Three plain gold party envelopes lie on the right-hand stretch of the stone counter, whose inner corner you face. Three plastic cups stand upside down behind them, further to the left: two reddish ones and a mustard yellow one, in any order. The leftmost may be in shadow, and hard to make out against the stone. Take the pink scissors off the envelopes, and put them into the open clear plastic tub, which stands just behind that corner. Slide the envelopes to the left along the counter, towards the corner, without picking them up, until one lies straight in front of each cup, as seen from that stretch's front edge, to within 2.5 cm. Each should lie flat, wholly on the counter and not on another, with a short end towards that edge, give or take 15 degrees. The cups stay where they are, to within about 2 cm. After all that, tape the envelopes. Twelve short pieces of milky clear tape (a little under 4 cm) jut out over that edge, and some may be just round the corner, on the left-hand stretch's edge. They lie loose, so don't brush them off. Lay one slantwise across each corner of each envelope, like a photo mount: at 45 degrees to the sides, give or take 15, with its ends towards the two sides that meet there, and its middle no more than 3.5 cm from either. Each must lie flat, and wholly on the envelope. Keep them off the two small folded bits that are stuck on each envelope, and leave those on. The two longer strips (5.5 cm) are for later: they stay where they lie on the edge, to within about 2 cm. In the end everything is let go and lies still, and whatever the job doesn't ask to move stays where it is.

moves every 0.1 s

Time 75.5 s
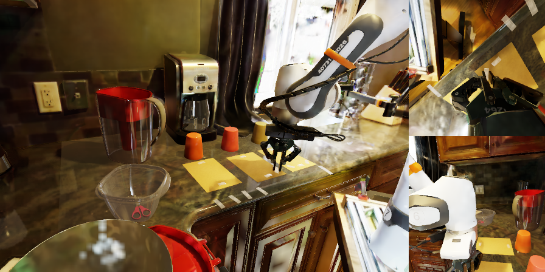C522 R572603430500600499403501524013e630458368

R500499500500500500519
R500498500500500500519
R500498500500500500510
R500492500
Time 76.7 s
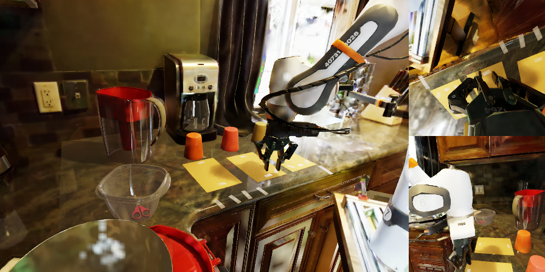C522 R563598419501600499401500488032e634458364

R475499450501458500500
R478500454501461501500
R480502458501464501500
R486508469501473501500
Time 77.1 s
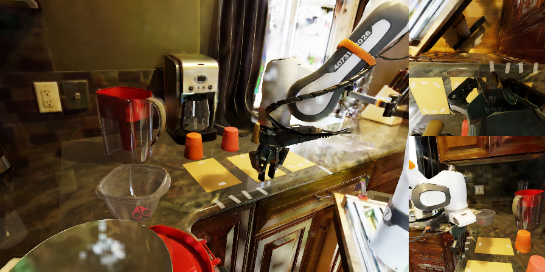C522 R555599406501600499413501451032e634458364

R490514477501480501500
R495517488501488501500
R497519494501494501500
R498517498501497502500
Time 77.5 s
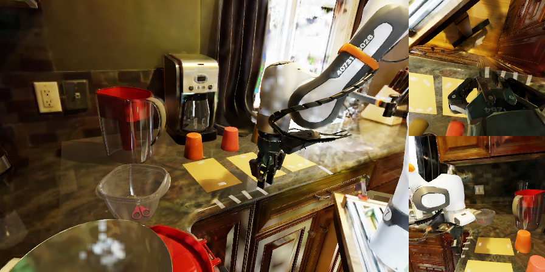C522 R554601402502600499420501440032e632458364

R497515499
R497512499
R498509499
R498508499
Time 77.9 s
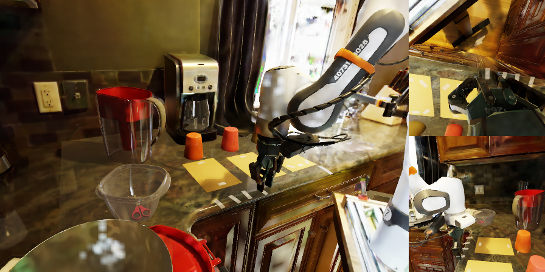C522 R554604402502600499421501439032e630458365

R498507499
R498507499
R498506499
R498506499
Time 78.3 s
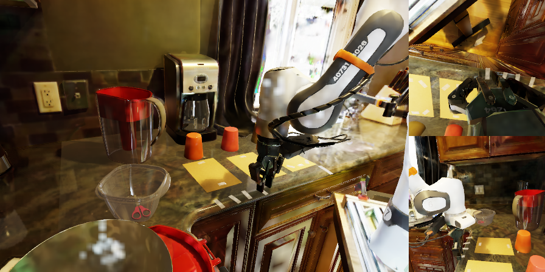C522 R554604402502600499421501439032e629458366

R498505499
R498505499
R499505499
R500503499
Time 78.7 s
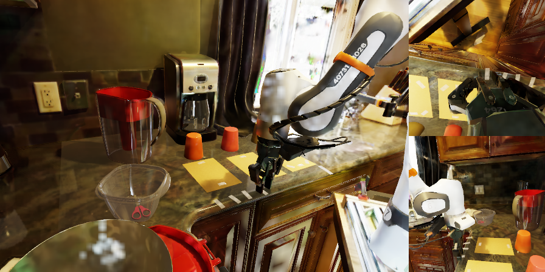C522 R553605402500600499421500439032e628458366

hold
hold
hold
hold
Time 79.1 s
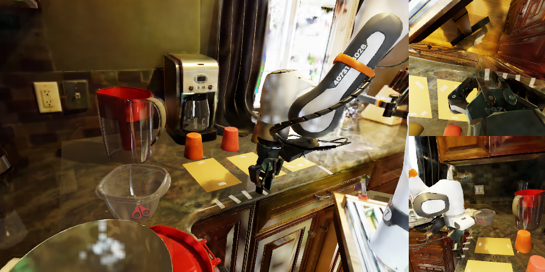C522 R553605401500600500421500439032e628458366

hold
hold
R500498499
R500496499
R500497499500500500468
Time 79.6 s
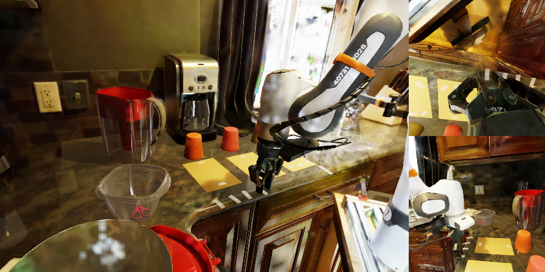C522 R553605401500600500421500439031e628458366

R500497499500500500468
R501491499500500500471
R501485499500500499481
R501478504500496499487
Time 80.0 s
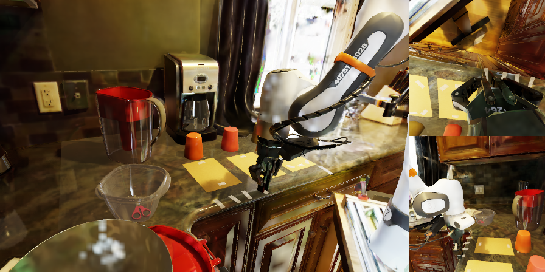C522 R553604401500600500421500438013e629458365

R502471508500493499488
R502475523500482499488
R503481535500473499490
R505489545500467499490
